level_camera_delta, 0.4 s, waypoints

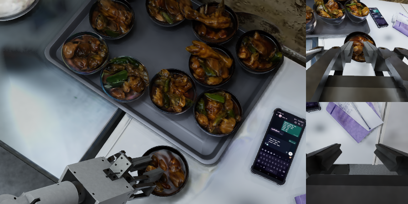R 353 865 -27, 1 100 3, 84 1 -54, 74. L -6 958 209, 59 73 35, 66 -18 -73, 23. Camera 1043, 0 94 34, 100 0 0

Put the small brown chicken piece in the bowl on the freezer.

R500500500500500500500 L500504500500500499497
